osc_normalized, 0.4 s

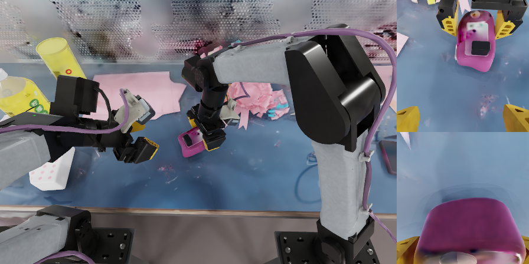R 293 7 32, -10 17 -98, -87 -49 0, 69. L 231 144 117, 42 -61 -68, -82 -58 1, 69. Camera -77 3 562, 59 3 -81, 2 -100 -2

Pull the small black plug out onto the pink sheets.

[-0.035, -0.066, -0.121, -0.094, 0.047, -0.003, 0.38, -0.029, -0.060, -0.118, 0.011, 0.060, -0.043, -0.46]
